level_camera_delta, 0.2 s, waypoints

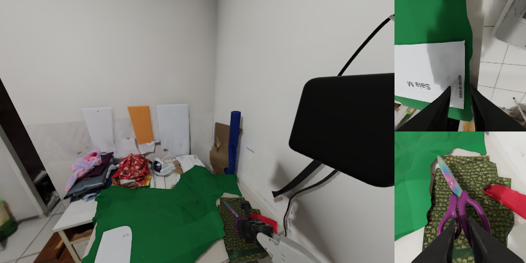R 227 652 424, -3 75 66, 100 -1 5, 25. L -322 705 177, -7 98 20, 32 21 -92, 34. Base. Camera 727, 0 34 94, 100 0 0

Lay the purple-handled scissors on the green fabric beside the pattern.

R480499496500496501475 L500500500500500500501 B500500500
